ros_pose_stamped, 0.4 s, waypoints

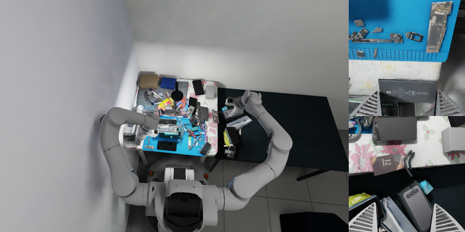R 662 -357 157, 30 6 -95, 94 -17 29, 80. L 437 322 47, 0 39 -92, -100 2 0, 79. Camera -100 38 1399, 48 2 -87, 5 -100 1
right_pose: {position: {x: 0.6618, y: -0.3569, z: 0.1568}, orientation: {x: 0.754, y: 0.638, z: 0.138, w: 0.076}}
right_gripper: {position: 0.0804}
left_pose: {position: {x: 0.4367, y: 0.3224, z: 0.0473}, orientation: {x: -0.687, y: 0.699, z: 0.140, w: 0.140}}
left_gripper: {position: 0.0794}

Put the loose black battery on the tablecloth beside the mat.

right_pose: {position: {x: 0.6621, y: -0.3567, z: 0.1571}, orientation: {x: 0.753, y: 0.639, z: 0.139, w: 0.076}}
right_gripper: {position: 0.0816}
left_pose: {position: {x: 0.4354, y: 0.3235, z: 0.0279}, orientation: {x: -0.687, y: 0.699, z: 0.141, w: 0.140}}
left_gripper: {position: 0.0762}
